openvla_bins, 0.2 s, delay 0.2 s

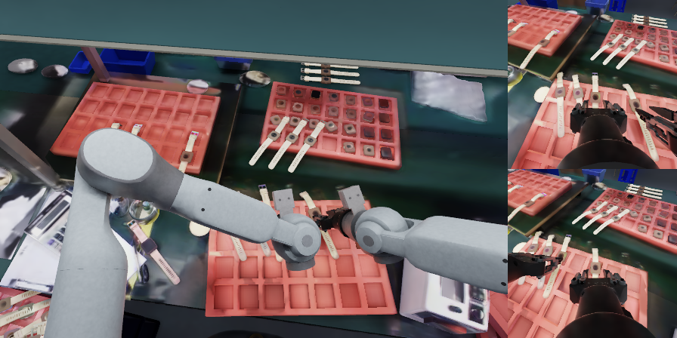R 200 138 868, -17 5 98, 94 -29 18, 45. L 54 144 865, -10 3 99, 98 -17 10, 45. Camera 877, 0 -52 -85

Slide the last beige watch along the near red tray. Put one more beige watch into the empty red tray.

126 129 136 128 128 128 116 128 128 136 127 130 129 116
